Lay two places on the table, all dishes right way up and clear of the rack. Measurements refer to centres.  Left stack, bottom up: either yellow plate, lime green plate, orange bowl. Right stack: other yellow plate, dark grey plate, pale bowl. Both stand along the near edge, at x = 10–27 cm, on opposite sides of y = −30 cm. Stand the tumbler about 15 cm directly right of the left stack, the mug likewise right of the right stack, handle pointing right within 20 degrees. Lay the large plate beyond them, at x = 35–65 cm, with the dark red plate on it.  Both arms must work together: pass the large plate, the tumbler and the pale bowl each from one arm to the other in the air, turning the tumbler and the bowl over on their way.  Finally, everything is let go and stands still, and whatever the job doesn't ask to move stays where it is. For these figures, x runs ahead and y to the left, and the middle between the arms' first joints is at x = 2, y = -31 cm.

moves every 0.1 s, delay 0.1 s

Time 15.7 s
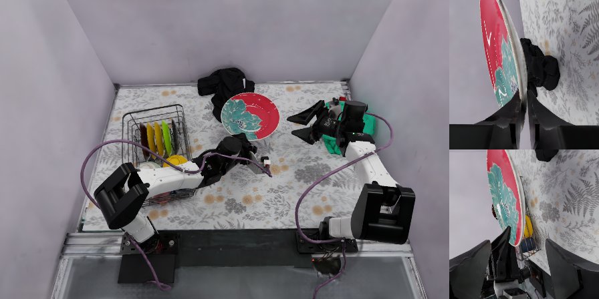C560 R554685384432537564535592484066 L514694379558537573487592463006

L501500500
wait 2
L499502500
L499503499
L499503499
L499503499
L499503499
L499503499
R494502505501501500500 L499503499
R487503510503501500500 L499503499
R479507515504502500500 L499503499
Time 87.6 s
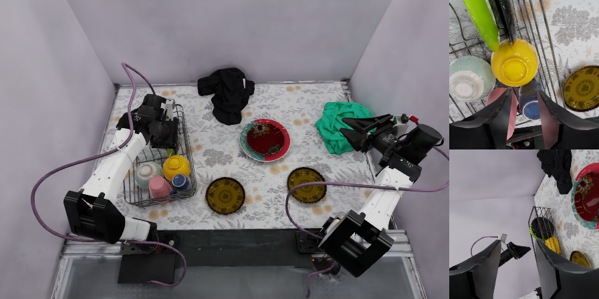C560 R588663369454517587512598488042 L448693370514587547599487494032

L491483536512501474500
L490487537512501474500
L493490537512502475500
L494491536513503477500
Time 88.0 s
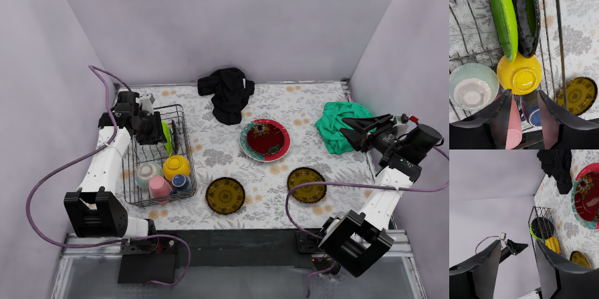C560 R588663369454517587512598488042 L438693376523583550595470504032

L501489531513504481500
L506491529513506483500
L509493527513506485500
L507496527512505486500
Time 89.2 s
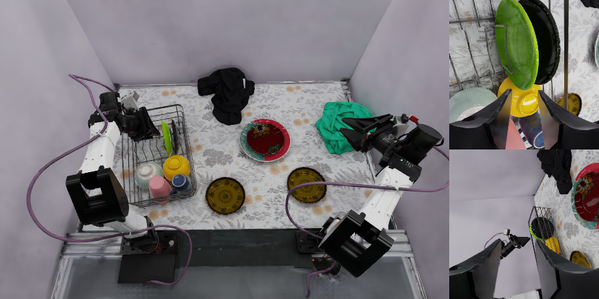C560 R588663369454517587512598488042 L432698385534576555589454508032

L511490514510505490500
L511490514509504491500
L511490513509504491500
L510491512509504492500
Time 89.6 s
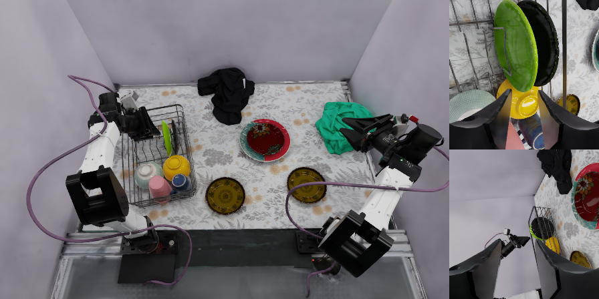C560 R588663369454517587512598488042 L432698386536574556588452508032

L509491511508504493500
L507491509507504494500
L506491507505503496500
L504494504503503498500
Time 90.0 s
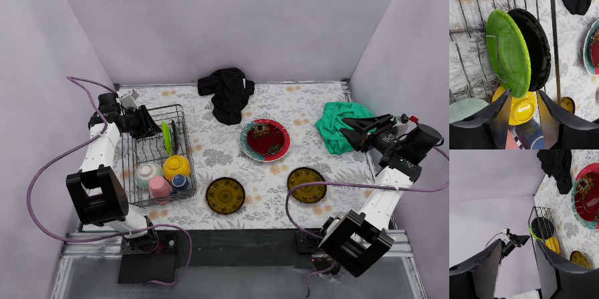C560 R588663369454517587512598488042 L434697388541569560585447503032

L502497501
hold
hold
hold
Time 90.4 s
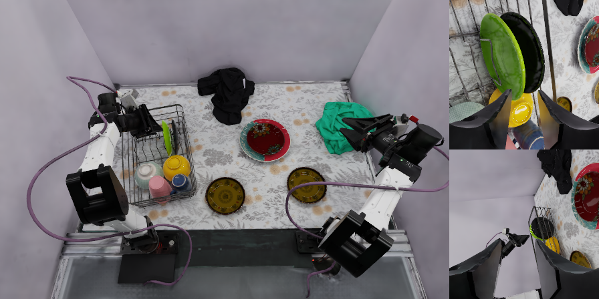C560 R588663369454517587512598488042 L434696389543568560584446501032

hold
hold
hold
hold
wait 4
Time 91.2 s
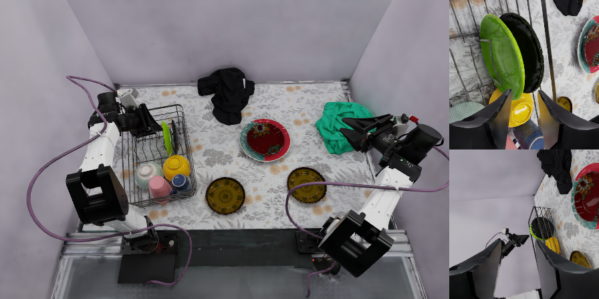C560 R588663369454517587512598488042 L434696389543568560584446500032

hold
hold
hold
L504505503
L508510505
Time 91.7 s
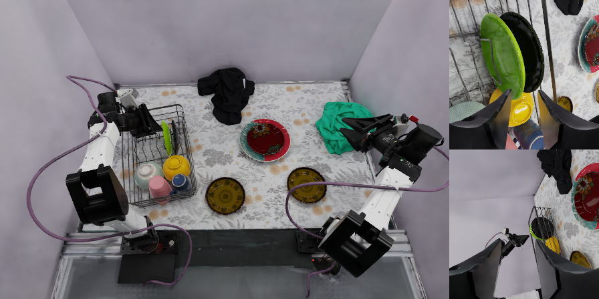C560 R588663369454517587512598488042 L434696388543568560585447501032

L511513507
L512516507
L512517505
L510517502
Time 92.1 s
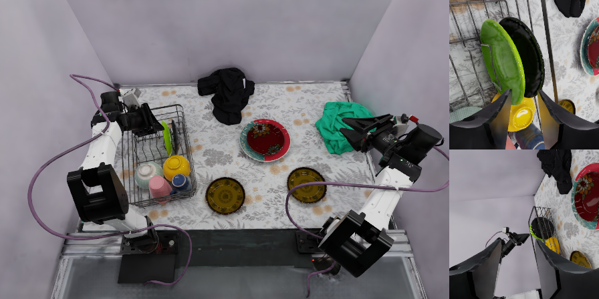C560 R588663369454517587512598488042 L436698391542568560585448499032

L509515502499498499489
L509515502499498499489
L510516502499499499491
L509516502
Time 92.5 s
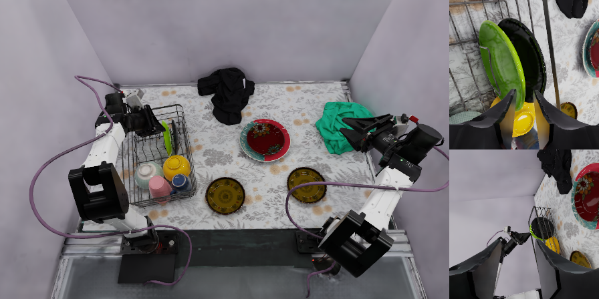C560 R588663369454517587512598488042 L437700392541568560586449499021

L508515501
L507512499498499498500
L506509498498499498500
L506509498498499498500
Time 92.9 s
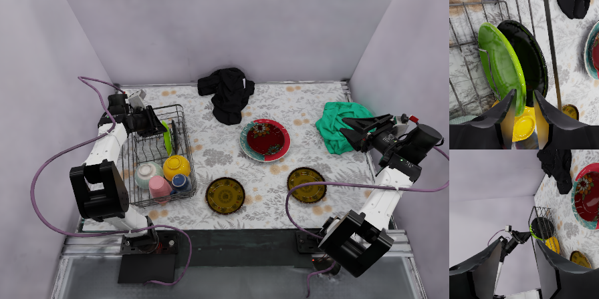C560 R588663369454517587512598488042 L438702392541568560586449499021

L506509498498499498500
L506509498498499498500
L505507498
L503505498
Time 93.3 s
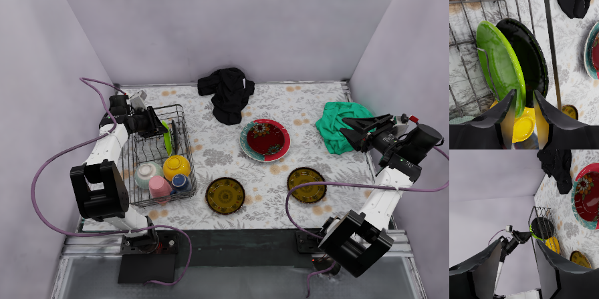C560 R588663369454517587512598488042 L439703392542569560585448500021

hold
hold
hold
hold
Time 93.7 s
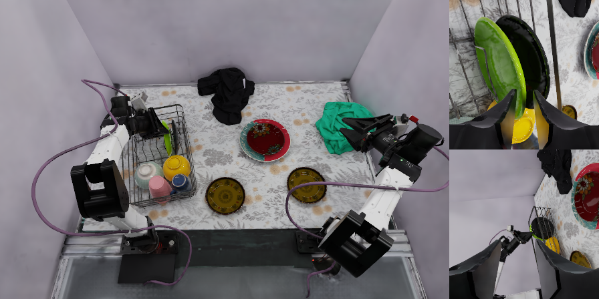C560 R588663369454517587512598488042 L439704392542569560585447501021

hold
L500499500500500500480
L500499500500500500480
L500499500500500500488
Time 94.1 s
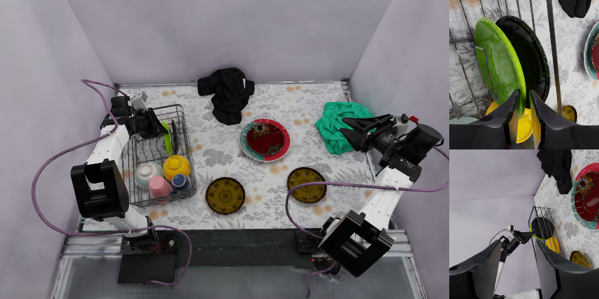C560 R588663369454517587512598488042 L439704392542569560585447502006

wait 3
L501486499
L501474497499500500496
L502455495
L503438493498501499496
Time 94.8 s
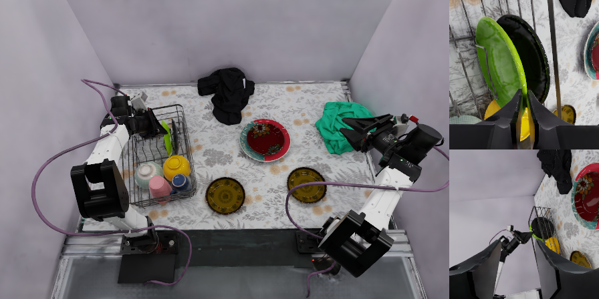C560 R588663369454517587512598488042 L439701391541570558585447503006

L497434491497499504496
L492439485495498509496
L498449474494499517496
L503457465493501523496
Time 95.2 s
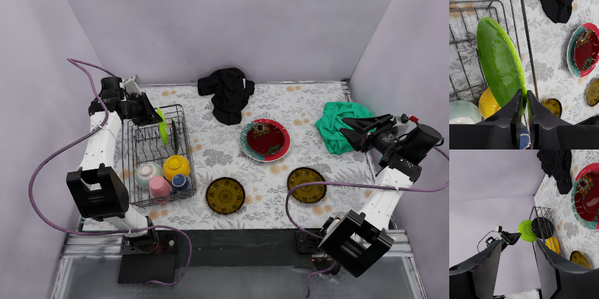C560 R588663369454517587512598488042 L438681392537571560587452504006

L508467459493503527496
L508470455495503529496
L509474455497503530496
L511476456500502530496
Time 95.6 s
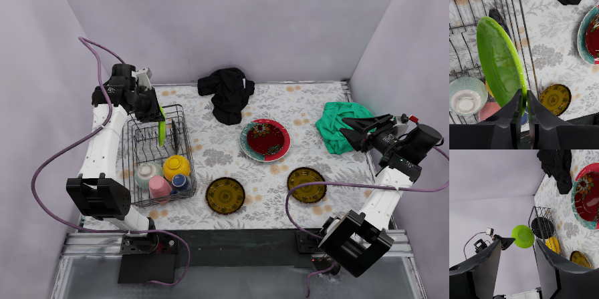C560 R588663369454517587512598488042 L446674382522582553597474500006

L516480461503503527496
L518485465504503524496
L513488473505501519496
L514492478505500517496
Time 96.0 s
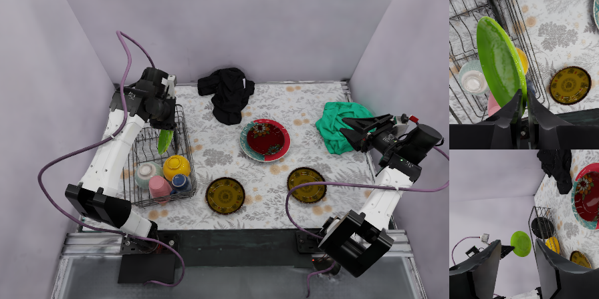C560 R588663369454517587512598488042 L458671371509586551599497486006

L516494480506501515496
L521496479507502515496
L513496485506500511496
L513500486505500511496
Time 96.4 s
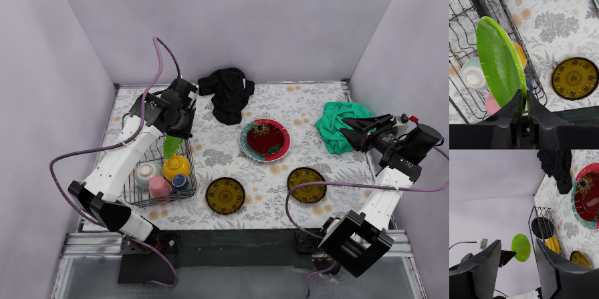C560 R588663369454517587512598488042 L469671364505584554597510476006

L514504487504501511496
L522508484504504513496
L520510487502503512496
L518512490503502513496
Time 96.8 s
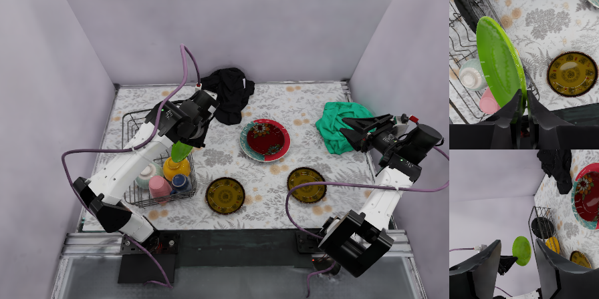C560 R588663369454517587512598488042 L478673358504583556593517468006

L518512490504502513496
L523512488505505514496
L518508490505504512496
L517509492505503512496
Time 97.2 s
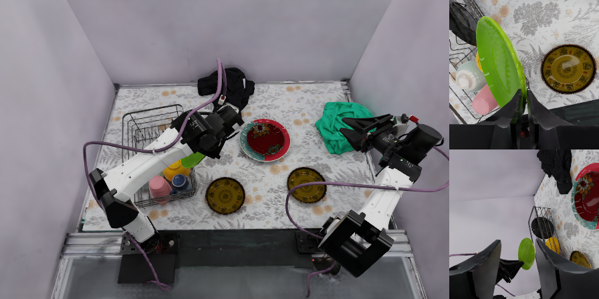C560 R588663369454517587512598488042 L488678353501583556587527459006

L518508492507503513496
L523509490508504514496
L519504492508504511496
L517505493508503511496
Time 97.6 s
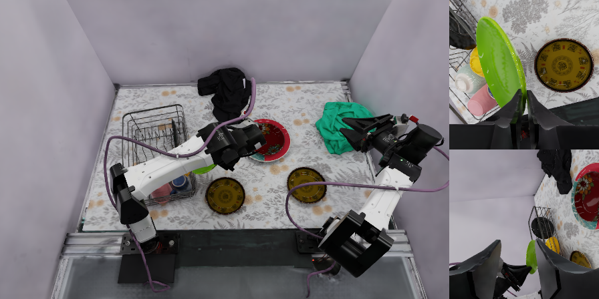C560 R588663369454517587512598488042 L497684347497582557580537452006

L516505493510502512496
L520509491511503514496
L515506493509502512496
L511510493510501512496
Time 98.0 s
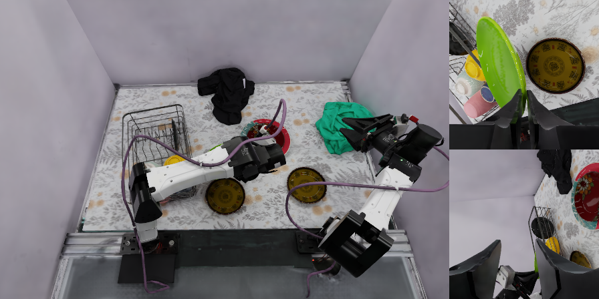C560 R588663369454517587512598488042 L506690342493579560572546448006

L507510493512500512496
L509514492514500514496
L506522488514501516496
L501526488514499516496
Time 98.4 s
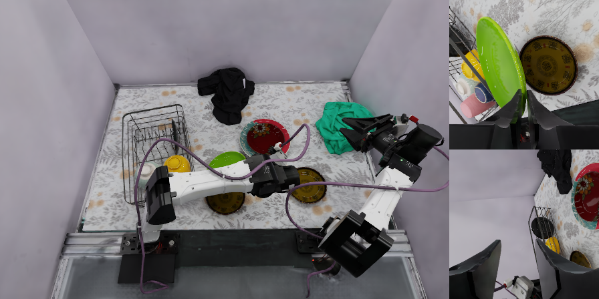C560 R588663369454517587512598488042 L512699337487575565565556448006

L494526490514498516496
L488516497513497514496
L484520498512498515496
L482522498511499516496
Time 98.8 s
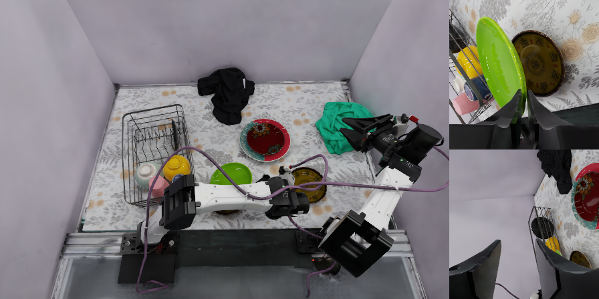C560 R588663369454517587512598488042 L513709331480570569560564452006

L482525496511500518496
L484530496509501517496
L485528497508502516496
L485519501508502513496
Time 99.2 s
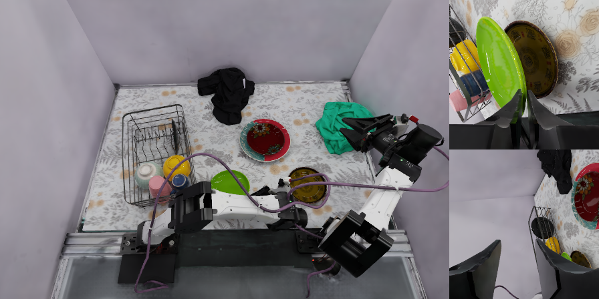C560 R588663369454517587512598488042 L511720327472565570551573453006

L490515504507501508496
L492512507506501505496
L493511508505502504496
L493506508505502504496
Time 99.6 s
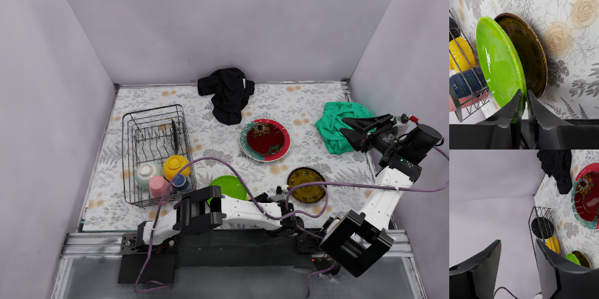C560 R588663369454517587512598488042 L510727326470564571549574454006

L493505507504502504496
L493503507504502504496
L491504507503502505496
L491504507503502505496
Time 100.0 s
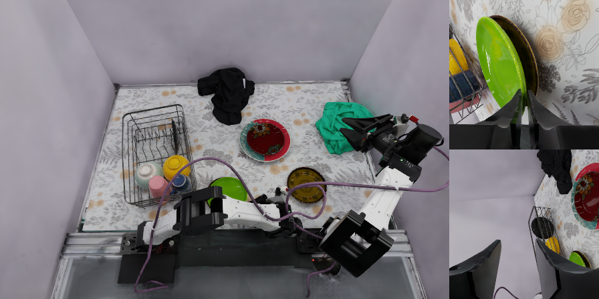C560 R588663369454517587512598488042 L510730327472565571551572454006

L491503507503502505496
L491503506502502505496
L491500506502502506496
L491498506502501506496
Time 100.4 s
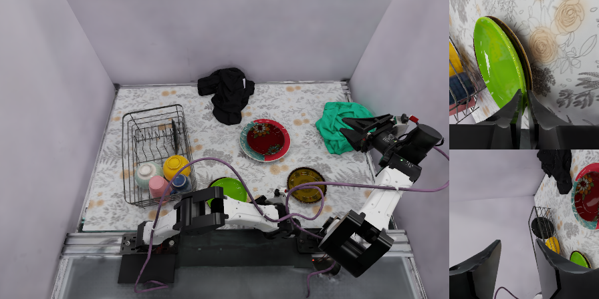C560 R588663369454517587512598488042 L510733327473565571551572453005

L492497506503501505496
L492497506503501505496
L492497506503501505496
L492497506503501505496
L492497506502501505496
L494497505502500504496
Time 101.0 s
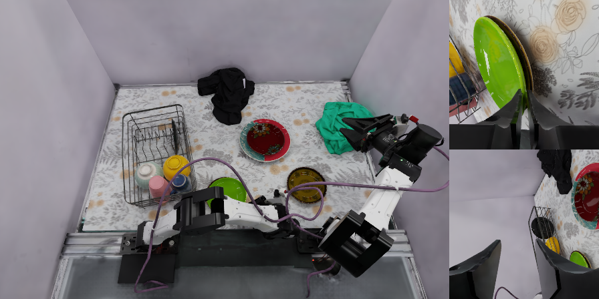C560 R588663369454517587512598488042 L509733327472565571550573453005

L495496505502500504496
L496496505502500503496
L496496504502500503496
L497496503
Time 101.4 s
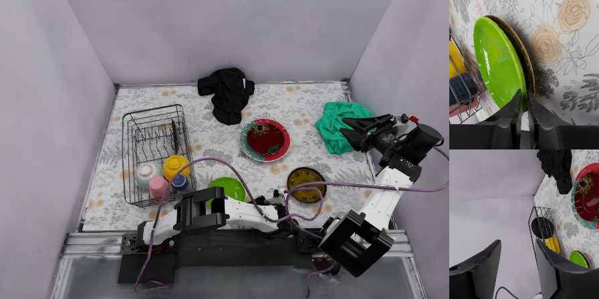C560 R588663369454517587512598488042 L508733328471563572548574454005

L498496502
L499498500
hold
hold
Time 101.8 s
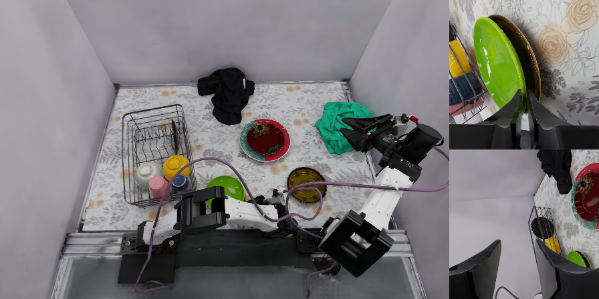C560 R588663369454517587512598488042 L507732328470562573546576454005

L502500500
L503500500
L503500500
L503500500
L502499500
hold
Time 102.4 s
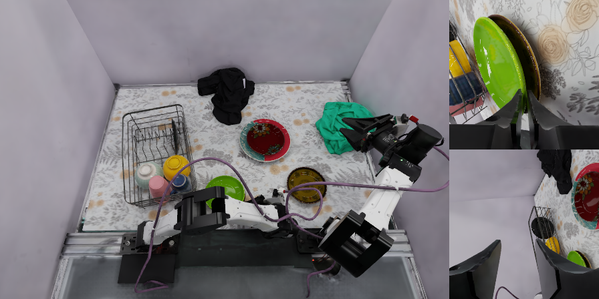C560 R588663369454517587512598488042 L507732328470562573546576454005

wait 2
L501499500497500497514
L501499500494501494500
L501498500490501491511
L500497499487501488500
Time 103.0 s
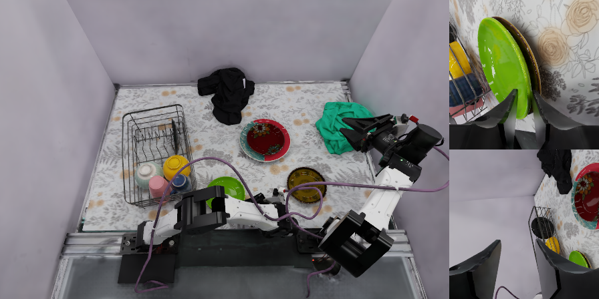C560 R588663369454517587512598488042 L507733329471563572547575453018

L501495497485501485508
L503495496484501484509
L502495493487499486513
L502495490490497488507
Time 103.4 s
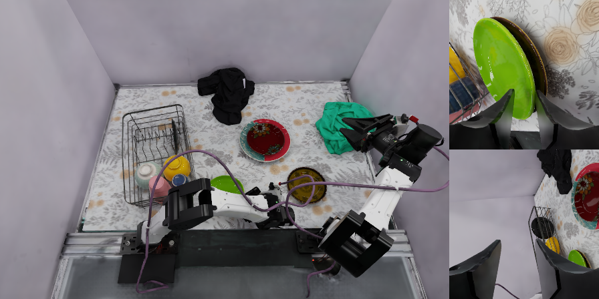C560 R588663369454517587512598488042 L506730330477573564554564446028

L509495482492498491505
L515496474493499494500
L515490479490497492500
L514485485488494490500
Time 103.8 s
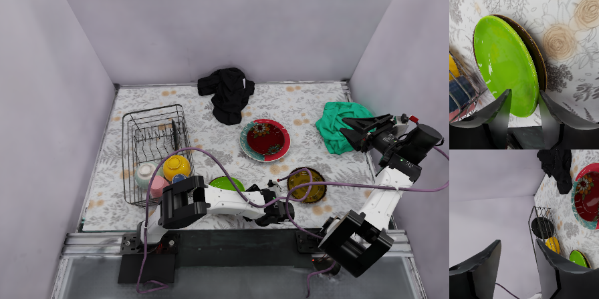C560 R588663369454517587512598488042 L509727328480577561558559444033

L495482502486489489500
L480476516484484488500
L471466530484480484500
L466461533485480481500
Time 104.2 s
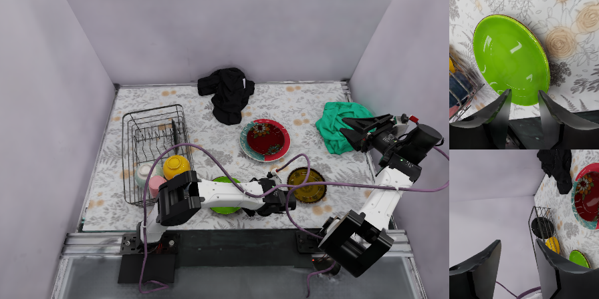C560 R588663369454517587512598488042 L506721335479584551571549449033

L468468526486485482500
L471477518487490484500
L476483513488493485500
L477485512490495484500
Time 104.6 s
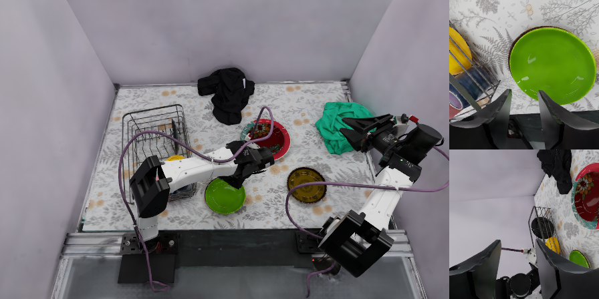C560 R588663369454517587512598488042 L494710347483590541586534461033

L477483514491495482500
L478481515493495480500
L491486509495498483500
L492488509496499482500
